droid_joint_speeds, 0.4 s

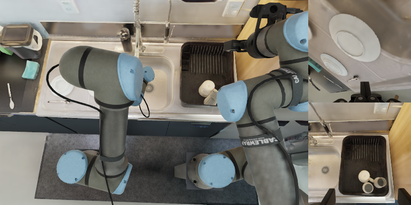R joints -73 -55 -112 -77 84 16, 380 -315 598, 46 1 -89, 0 -100 -1, 88. L joints -102 -129 -127 -28 139 30, 420 239 109, 0 75 -66, -76 -44 -49, 0. Camera -13 -42 1204, 31 2 -95, 3 -100 -1

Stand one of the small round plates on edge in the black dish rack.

[0.00, 0.00, 0.00, 0.00, 0.00, 0.00, 0.00, -0.11, -0.27, 0.22, -0.32, 0.25, -0.90, 1.00]
